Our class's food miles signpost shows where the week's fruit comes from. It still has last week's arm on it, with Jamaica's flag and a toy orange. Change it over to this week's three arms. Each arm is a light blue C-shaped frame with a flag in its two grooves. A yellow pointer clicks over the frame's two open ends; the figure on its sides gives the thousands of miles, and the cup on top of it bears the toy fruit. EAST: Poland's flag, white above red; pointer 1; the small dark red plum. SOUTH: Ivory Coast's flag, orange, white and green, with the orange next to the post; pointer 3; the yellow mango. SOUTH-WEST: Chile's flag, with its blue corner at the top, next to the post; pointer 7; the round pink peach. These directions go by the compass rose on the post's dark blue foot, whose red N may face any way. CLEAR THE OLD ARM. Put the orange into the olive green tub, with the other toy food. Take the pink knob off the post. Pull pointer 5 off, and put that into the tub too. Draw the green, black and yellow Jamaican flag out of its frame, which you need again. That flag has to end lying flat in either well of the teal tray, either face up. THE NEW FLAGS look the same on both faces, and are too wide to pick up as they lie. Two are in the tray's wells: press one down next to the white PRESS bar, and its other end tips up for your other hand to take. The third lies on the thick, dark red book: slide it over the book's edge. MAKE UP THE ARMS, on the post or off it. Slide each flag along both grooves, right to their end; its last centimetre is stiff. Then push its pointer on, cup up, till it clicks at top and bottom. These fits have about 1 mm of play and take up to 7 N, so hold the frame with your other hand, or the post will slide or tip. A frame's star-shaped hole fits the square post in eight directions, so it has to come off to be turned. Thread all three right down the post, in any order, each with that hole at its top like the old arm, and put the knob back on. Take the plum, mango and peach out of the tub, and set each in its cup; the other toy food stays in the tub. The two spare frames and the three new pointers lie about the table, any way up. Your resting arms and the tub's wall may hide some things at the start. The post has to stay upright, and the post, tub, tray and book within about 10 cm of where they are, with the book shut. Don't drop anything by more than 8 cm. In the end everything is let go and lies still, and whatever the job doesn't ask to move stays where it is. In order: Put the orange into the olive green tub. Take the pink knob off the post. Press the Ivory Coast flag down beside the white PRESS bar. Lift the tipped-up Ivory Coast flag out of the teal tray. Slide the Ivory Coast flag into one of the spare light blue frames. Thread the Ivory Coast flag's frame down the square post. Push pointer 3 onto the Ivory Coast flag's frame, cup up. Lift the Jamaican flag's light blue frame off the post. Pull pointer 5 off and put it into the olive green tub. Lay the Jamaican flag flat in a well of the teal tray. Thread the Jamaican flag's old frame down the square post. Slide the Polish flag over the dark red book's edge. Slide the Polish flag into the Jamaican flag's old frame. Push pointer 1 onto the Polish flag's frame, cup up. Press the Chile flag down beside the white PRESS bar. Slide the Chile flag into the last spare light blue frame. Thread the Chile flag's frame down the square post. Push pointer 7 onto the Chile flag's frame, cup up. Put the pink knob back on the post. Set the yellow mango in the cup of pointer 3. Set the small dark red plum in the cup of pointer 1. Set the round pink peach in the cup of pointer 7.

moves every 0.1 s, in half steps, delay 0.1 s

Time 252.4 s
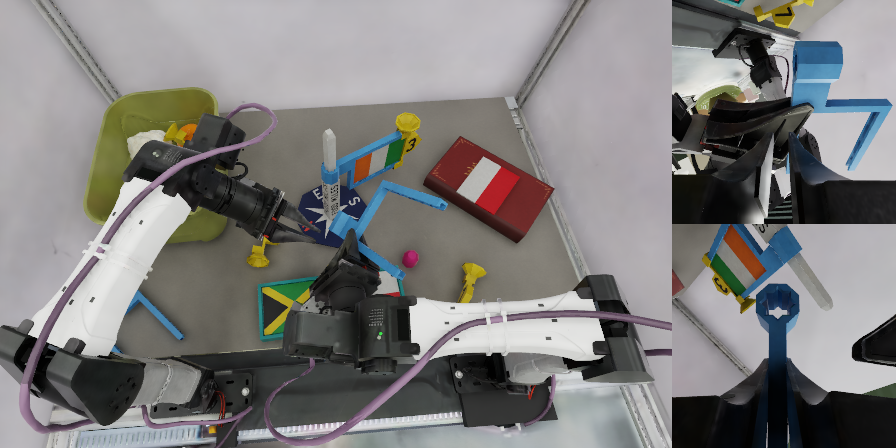C563 R505639311486539591423438515014 L491631313571571497546456577014

R479506488497488492490 L526506524
R479506490496490494490 L525508518
R482506495496492496490 L521508520
R486506497496494496490 L516508521
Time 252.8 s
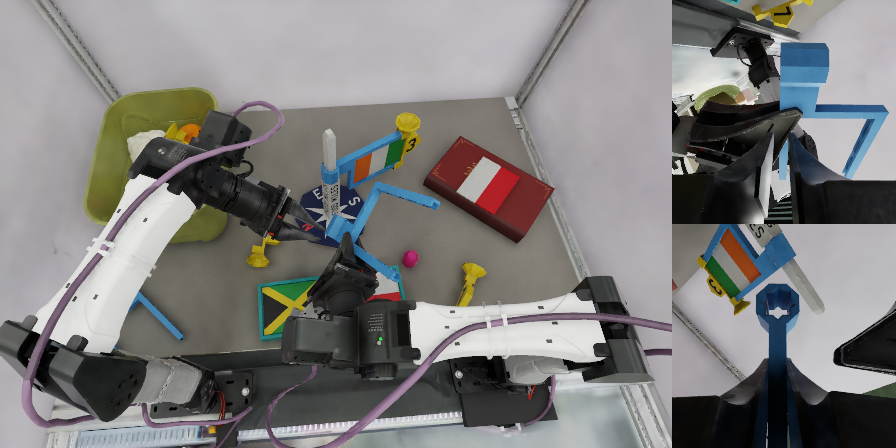C563 R504639309484540590421440512014 L493631313570571497547458578014

R488508497496496498490 L514508523506498500500
R490508497496496498490 L514508523506500500500
R490508497 L514508523506500500500
R492508499 L512508521506500498500
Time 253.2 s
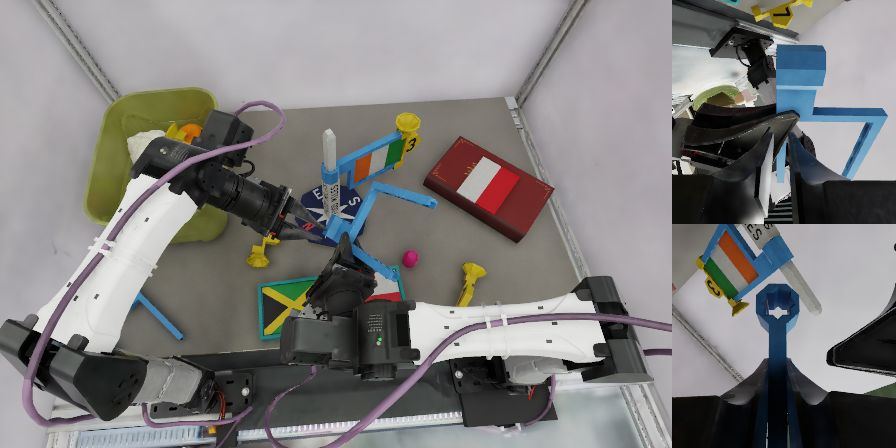C563 R503639309483541590420441512014 L494631314570572497546458578014

R494506500 L507506513506500498500
R496502500 L504502506
hold
L498504496
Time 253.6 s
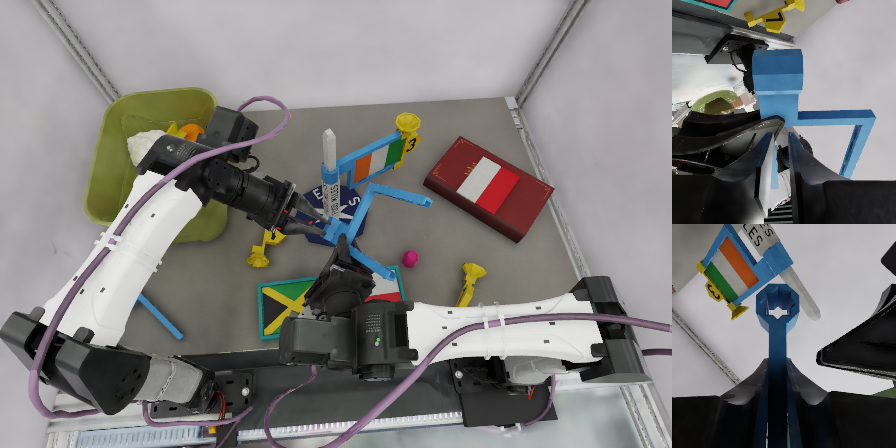C563 R502639309482542589420442511014 L495631316570571500546455576014

L498504496
L498504494
L498504494
L498504494
L498504496
L498502496
